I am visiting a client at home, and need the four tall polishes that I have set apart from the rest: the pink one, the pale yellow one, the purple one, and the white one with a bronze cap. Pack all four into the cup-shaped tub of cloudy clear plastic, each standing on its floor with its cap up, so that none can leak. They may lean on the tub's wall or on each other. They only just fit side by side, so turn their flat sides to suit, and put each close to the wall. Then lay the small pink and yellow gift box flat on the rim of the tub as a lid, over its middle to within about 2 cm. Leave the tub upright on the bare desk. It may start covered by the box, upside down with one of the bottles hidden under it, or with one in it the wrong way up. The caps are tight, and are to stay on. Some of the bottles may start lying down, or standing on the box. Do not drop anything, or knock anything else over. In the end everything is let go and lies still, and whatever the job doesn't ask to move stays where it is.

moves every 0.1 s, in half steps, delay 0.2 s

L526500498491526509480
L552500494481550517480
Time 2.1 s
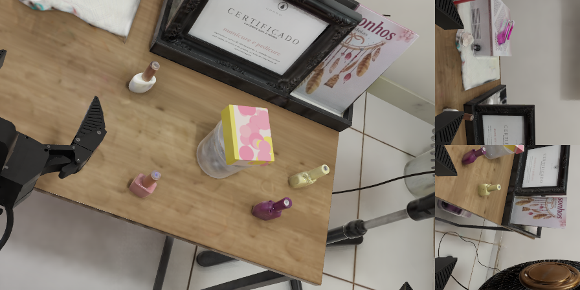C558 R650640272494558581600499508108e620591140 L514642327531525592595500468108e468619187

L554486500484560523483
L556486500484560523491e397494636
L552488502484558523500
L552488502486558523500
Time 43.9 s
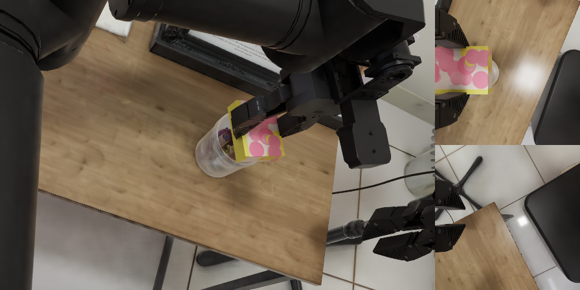C558 R633644283500600500424500565021e687564216 L585648320500600500401500484060e504575305

L496516500
L492534503
L492536503
L494526500
L498512500
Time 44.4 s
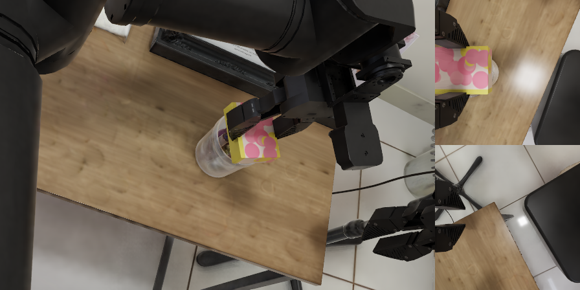C558 R633644283500600500424500565021e687564216 L585651320500600500401500483060e504576305

L500506500
L500502500
hold
L500500500502500500521
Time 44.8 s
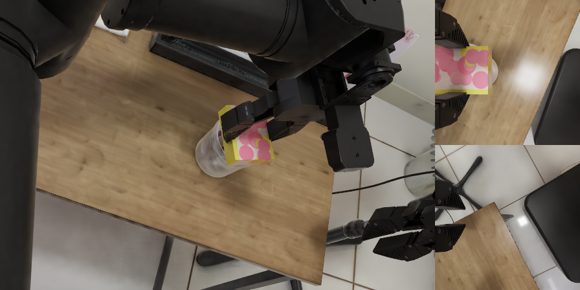C558 R633644283500600500424500565021e687564216 L584653320500600500401500483060e504577305

L500500500502500500521
L498500500500500500518
L498500500500500500508
L498470500
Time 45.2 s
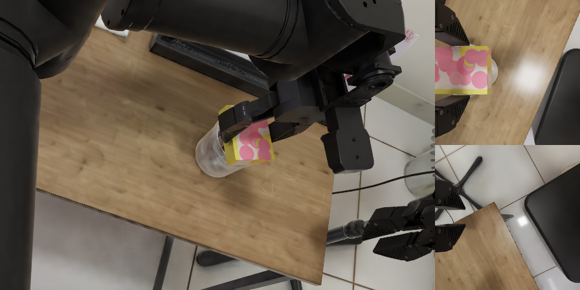C558 R633644283500600500424500565021e687564216 L584654320500600501401500483075e504577305

L500442500
L469436510
L433448517
L407462521e412464500
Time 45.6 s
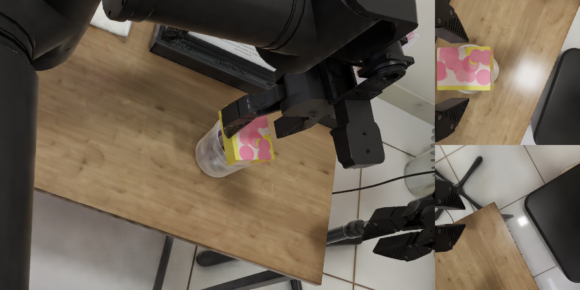C558 R633644283500600500424500565021e687564216 L583647320499600500401499484080e501575305

L409466516e414464496
L429476515
L456484507
L482492499
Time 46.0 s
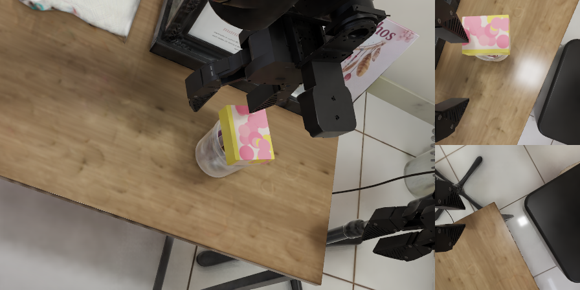C558 R633644283500600500424500565021e687564216 L566640324500600500401500483080e487569305

L494496500
hold
hold
hold
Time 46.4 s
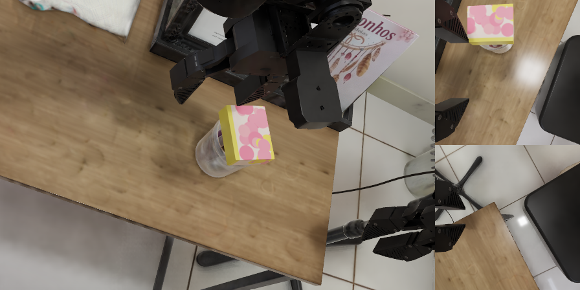C558 R633644283500600500424500565021e687564216 L562639324500600501401500483080e482568305

hold
hold
hold
hold
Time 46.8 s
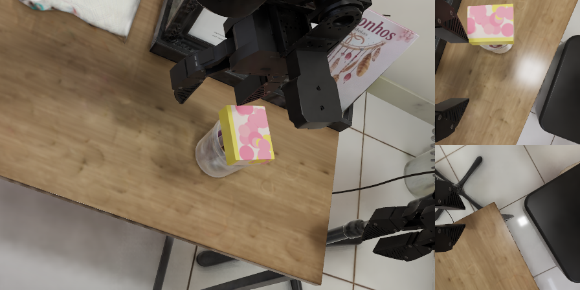C558 R633644283500600500424500565021e687564216 L562639324500600501401500483080e482568305

hold
hold
hold
hold
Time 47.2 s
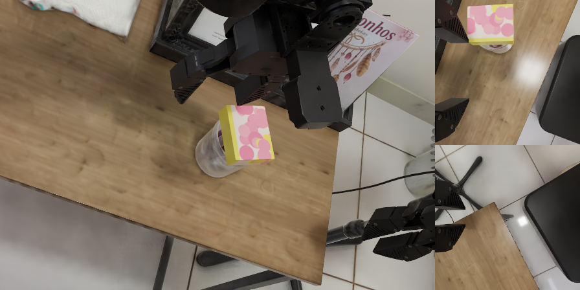C558 R633644283500600500424500565021e687564216 L562639324500600501401500483080e482568305

hold
hold
hold
hold
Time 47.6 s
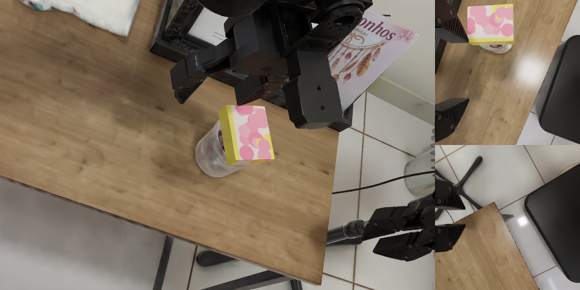C558 R633644283500600500424500565021e687564216 L562639324500600501401500483080e482568305

done
